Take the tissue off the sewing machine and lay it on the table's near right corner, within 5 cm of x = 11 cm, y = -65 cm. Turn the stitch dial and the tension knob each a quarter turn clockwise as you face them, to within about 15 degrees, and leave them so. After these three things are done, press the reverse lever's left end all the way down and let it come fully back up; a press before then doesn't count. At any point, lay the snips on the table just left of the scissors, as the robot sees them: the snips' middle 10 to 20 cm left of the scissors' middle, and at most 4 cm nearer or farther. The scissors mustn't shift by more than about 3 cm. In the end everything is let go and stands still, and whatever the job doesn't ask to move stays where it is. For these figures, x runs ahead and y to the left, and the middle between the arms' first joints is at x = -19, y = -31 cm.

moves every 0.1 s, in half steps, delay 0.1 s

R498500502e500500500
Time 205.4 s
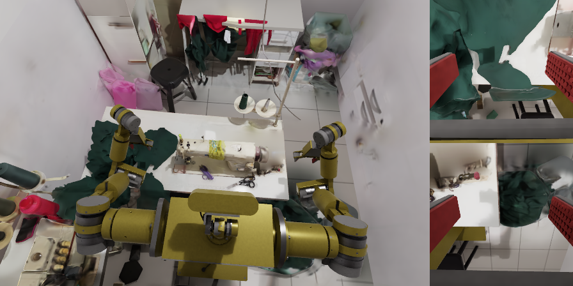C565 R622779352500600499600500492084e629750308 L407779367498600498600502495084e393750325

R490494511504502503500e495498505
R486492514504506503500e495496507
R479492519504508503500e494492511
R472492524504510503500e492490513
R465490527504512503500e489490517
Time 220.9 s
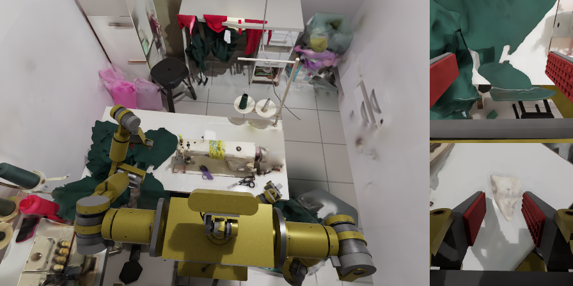C565 R595828328534589532558507419038e600775238 L407779367498600498600502495084e393750325

hold
R498488498500500500521
R496476497500500500521
R496472499500500500515
R498484500
R496486499502500500508
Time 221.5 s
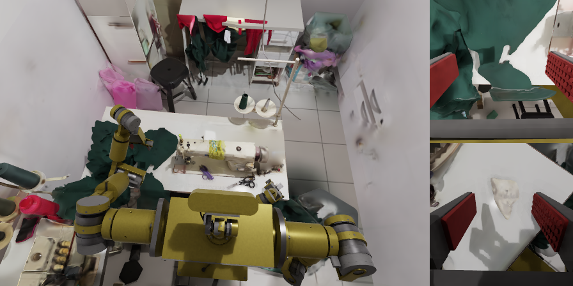C565 R595824327534589531558506418057e599775239 L407779367498600498600502495084e393750325

R496476497500500500508
R496474497500500500506
R496474499
R494474497
R496480499
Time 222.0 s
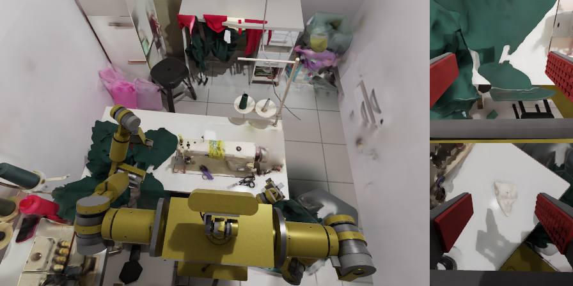C565 R594818326535588532557507418063e597775240 L407779367498600498600502495084e393750325

R498490500
hold
hold
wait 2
L500504502e500502498
L497512504502494502500e497506493
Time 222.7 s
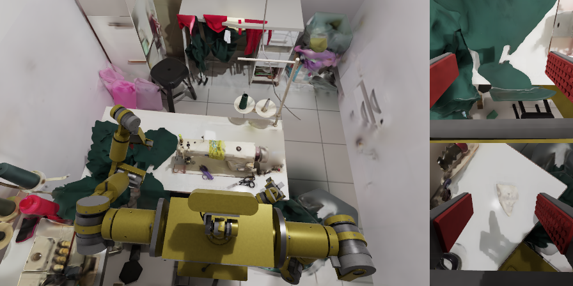C565 R594816327535588532557507418063e595775241 L407779367498600498600502495084e393750325

L493522507505488505500e494514485
L488534510507486507500e494520477
L484546512509482509500e491526470
L479554515510480512500e490530464
L473558518514478512500e487532457
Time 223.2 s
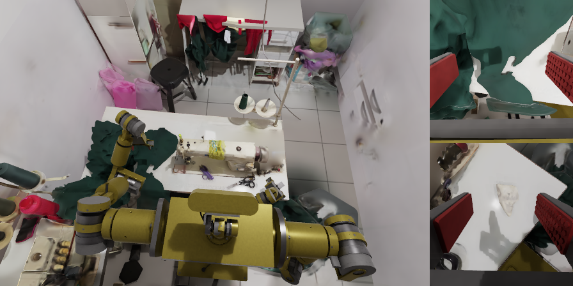C565 R594816327535588532557507418063e595775241 L404788371492600505599507509084e391755319

L469562515518478515500e486536449
L467564517520480517500e485536443
L465562517521482518500e484536437
L468560511526484516500e481536428
L474554510528488517500e480534422
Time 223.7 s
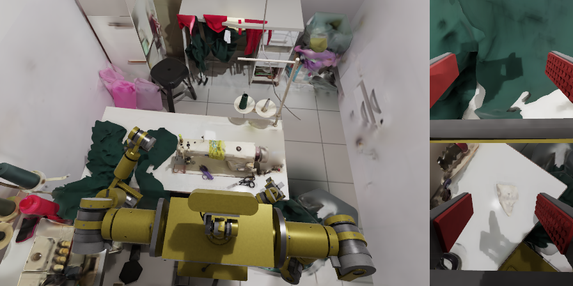C565 R594816327535588532557507418063e595775241 L395804377475594522593518532084e388764304

L477548506528494517500e480528420
L491538509530500513500e479524416
L504532503533504511500e480520412
L521524495531508509500e480516412
L536518488529514507500e482510412
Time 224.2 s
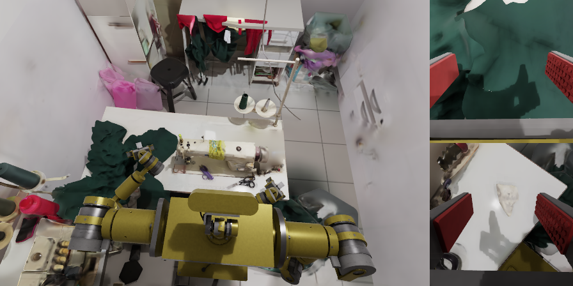C565 R594816327535588532557507418063e595775241 L393813381463579549590518540084e382770283

L553508482530518503500e479504414
L571504473527522498500e481500414
L585500465523524494500e483496416
L594496454522526491500e484490421
L600494445518526491500e484488424
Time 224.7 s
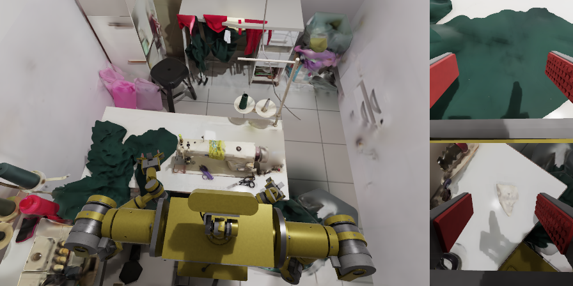C565 R594816327535588532557507418063e595775241 L411813375476562574597507525084e377771260

L603490439514526488500e486486433
L599486437512526488500e487484439
L595484436510524487500e488482445
L583484438506520489500e491484452
L572484445506518491500e492484460
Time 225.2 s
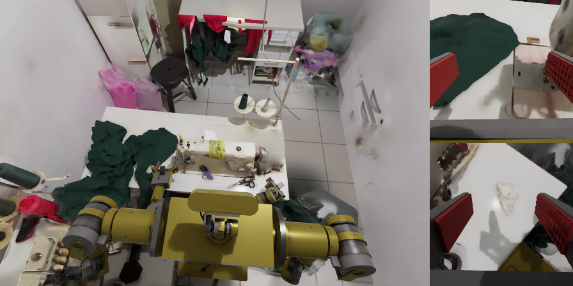C565 R594816327535588532557507418063e595775241 L438809360502553585600493502084e374767244

L558486453504514490500e491486468
L540490466501510492500e494490477
L523494481501506496500e496494487
L507498493e499498496
hold
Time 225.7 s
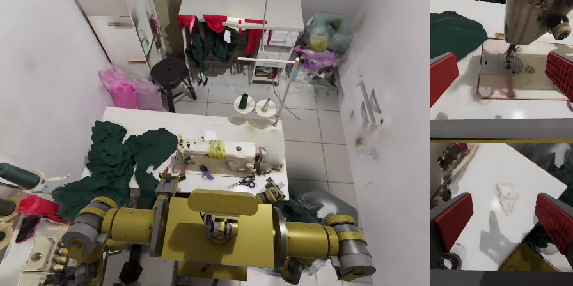C565 R594816327535588532557507418063e595775241 L450806351514550585599487491084e373764238

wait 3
L498502500502500500500e500500500
L495506505507496505500e510504502
L494508509515490510500e523512506
L500506512522488512500e533518509
L508496513528490513500e537518512
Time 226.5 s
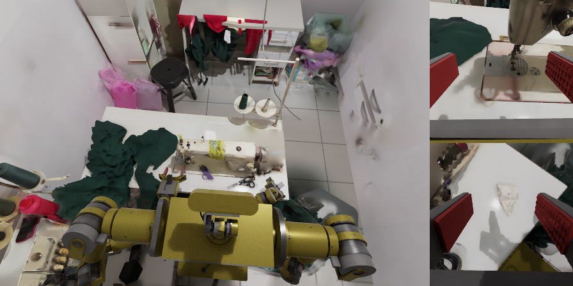C565 R594816327535588532557507418063e595775241 L449807352508544589600493495084e376766238

L521490507533494511500e541518513
L536482502535498508500e544518515
L550478494536502504500e544518515
L558476489534506501500e544516517
L557482483528508500500e536512516
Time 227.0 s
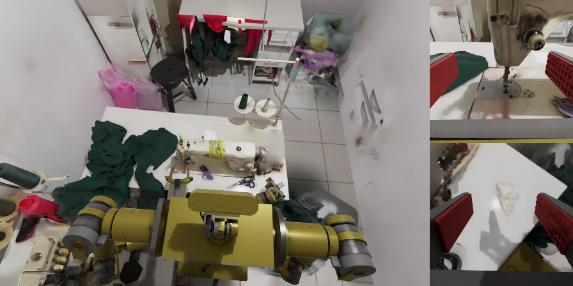C565 R594816327535588532557507418063e595775241 L458803352503514599600500497084e387771241

L550488482520508499500e527508510
L530492489512506500500e515504506
L511498496e504502503
hold
hold
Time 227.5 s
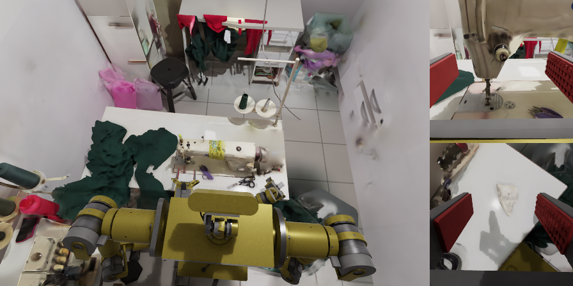C565 R594816327535588532557507418063e595775241 L467800349507500600600501493084e392773244

hold
hold
L501502516e503502509
L505504547e506508525
L504502553e507508530
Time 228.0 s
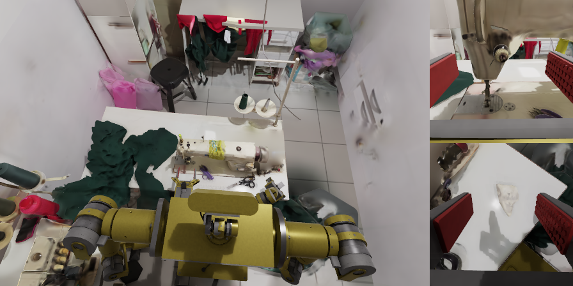C565 R594816327535588532557507418063e595775241 L467800352507500600600501493084e393773245

L500500526e502504514
L499500506
hold
hold
hold
L500500500500500500460
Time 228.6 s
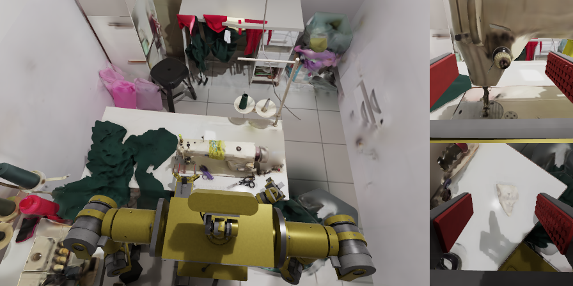C565 R594816327535588532557507418063e595775241 L467800357507500600600501493084e394774248

L500500500500500500460
L500500500500500500460
L500500500500500500460
L500500500500500500476
L500500500500500500490
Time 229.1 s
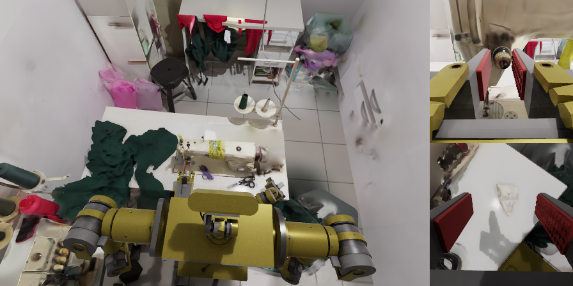C565 R594816327535588532557507418063e595775241 L467800357507500600600501493020e394774248

L500498500500500500494
L500500500500500500494
L500500500500500500494
L500500500500500500504
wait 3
L500500500503500545500
L500500500506500590500
L500500500507500598500
L498500500507500596500e518492460
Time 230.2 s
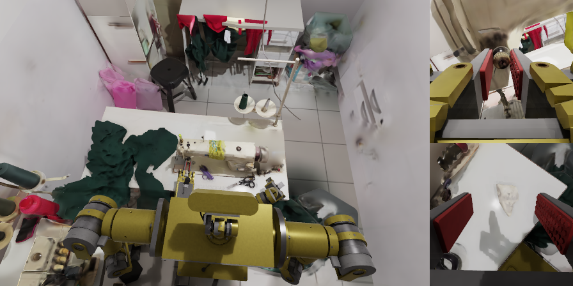C565 R594816327535588532557507418063e595775241 L467800357508500600589545493018e394773246

L498500500507498596500e521490457
L496502497505498598500
L500500498507500598500
L498502500507500596500
L498502500504498551534
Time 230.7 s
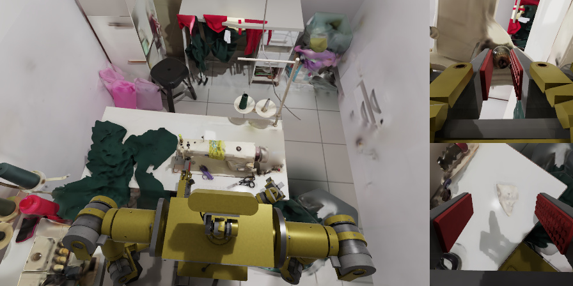C565 R594816327535588532557507418063e595775241 L467800357508501600513599498018e398772238

L498500500501498508534
L500500500500500500527
L500500500500500500508
hold
hold
